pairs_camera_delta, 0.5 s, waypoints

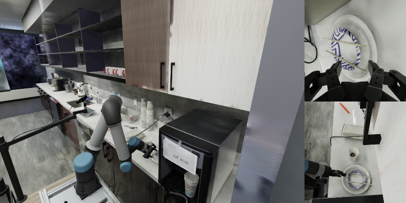R 12 451 1251, 53 54 65, -59 79 -17, 53. Camera 890, 0 -96 -29

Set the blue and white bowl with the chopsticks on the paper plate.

position x=-10 y=-26 z=-18 rotation rx=+0.1 ry=-0.2 rz=-0.3 grip=+32
